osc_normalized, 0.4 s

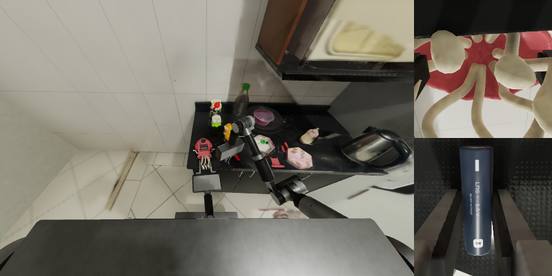R 492 -129 16, 0 0 -100, 44 -90 0, 13. L 471 9 24, 99 9 7, -9 100 0, 52. Base. Head 0 52. Camera 146 1 665, 63 -1 -78, 0 -100 0

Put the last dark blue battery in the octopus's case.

[0.024, 0.059, 0.439, -0.020, -0.029, 0.190, 1.00, 0.000, 0.000, 0.000, 0.000, 0.000, 0.000, 0.73, 0.000, 0.000, 0.000, 0.000, 0.000]
